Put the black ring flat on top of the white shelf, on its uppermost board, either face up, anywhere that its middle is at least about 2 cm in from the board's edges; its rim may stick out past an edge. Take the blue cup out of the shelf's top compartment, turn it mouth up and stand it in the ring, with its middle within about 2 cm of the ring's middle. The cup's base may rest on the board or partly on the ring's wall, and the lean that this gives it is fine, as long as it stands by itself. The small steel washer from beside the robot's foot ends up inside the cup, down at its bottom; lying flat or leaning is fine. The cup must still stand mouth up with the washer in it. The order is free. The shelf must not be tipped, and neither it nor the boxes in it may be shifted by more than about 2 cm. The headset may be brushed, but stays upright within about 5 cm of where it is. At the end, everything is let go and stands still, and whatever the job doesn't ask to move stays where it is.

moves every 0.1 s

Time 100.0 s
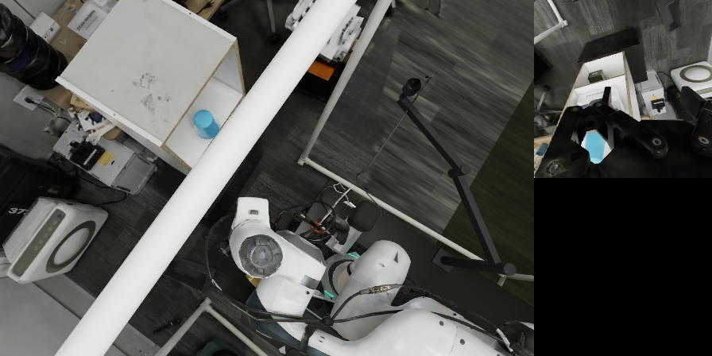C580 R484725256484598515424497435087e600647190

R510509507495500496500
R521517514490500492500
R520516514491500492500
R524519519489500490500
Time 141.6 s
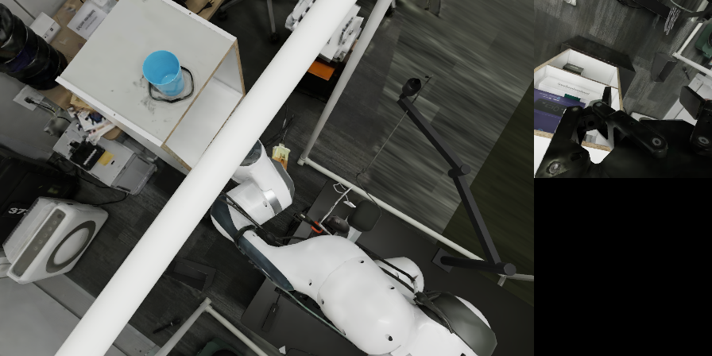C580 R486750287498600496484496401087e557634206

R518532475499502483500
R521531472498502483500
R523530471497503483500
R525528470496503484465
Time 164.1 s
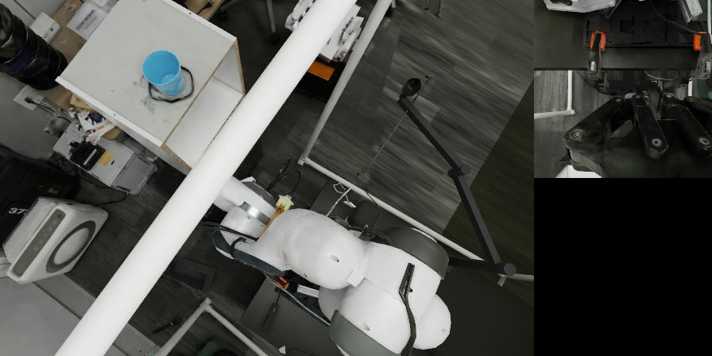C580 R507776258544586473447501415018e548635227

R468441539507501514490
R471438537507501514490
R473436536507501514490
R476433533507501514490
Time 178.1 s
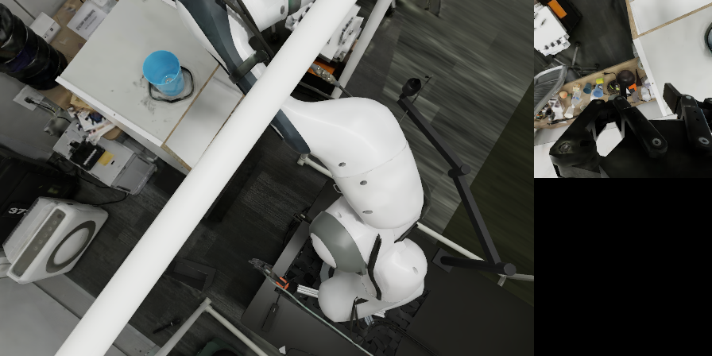C580 R480650365482595527416500445052e545646258

hold
hold
hold
hold
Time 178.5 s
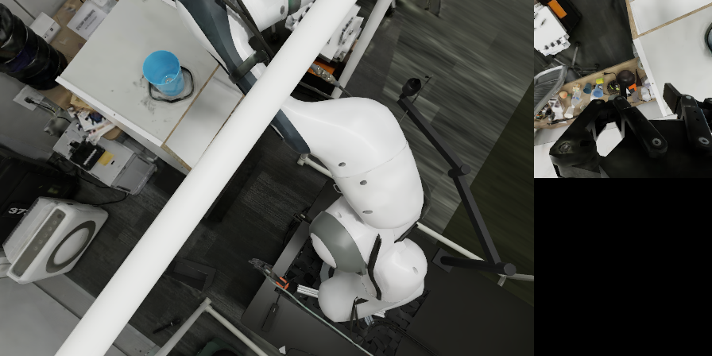C580 R480650366482595527416500445052e545646258

done
